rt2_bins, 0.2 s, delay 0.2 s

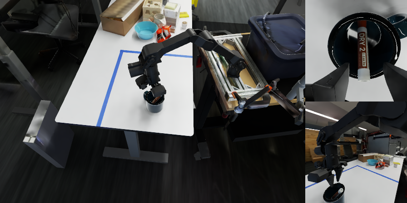R 421 181 139, -12 3 -99, 44 -90 -8, 37. Camera 372 798 909, 6 -58 -81, -99 -10 0

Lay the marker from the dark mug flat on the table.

0 128 128 118 126 131 128 149
